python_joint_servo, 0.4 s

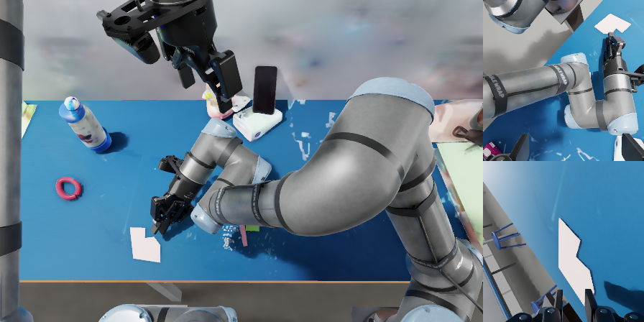R joints -33 -129 -107 -23 145 32, 261 283 47, -63 54 -56, 19 -59 -78, 24. L joints -89 -80 -73 -126 83 -134, 327 119 492, -15 -12 -98, 70 69 -19, 88. Camera -19 59 913, 49 1 -87, 1 -100 -1
right.servo_j([-0.573, -2.248, -1.865, -0.410, 2.538, 0.550])
right.gripper.move(0.024)
left.servo_j([-1.560, -1.388, -1.276, -2.206, 1.454, -2.333])
left.gripper.move(0.088)

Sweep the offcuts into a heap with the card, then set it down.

right.servo_j([-0.583, -2.189, -1.875, -0.469, 2.543, 0.534])
right.gripper.move(0.088)
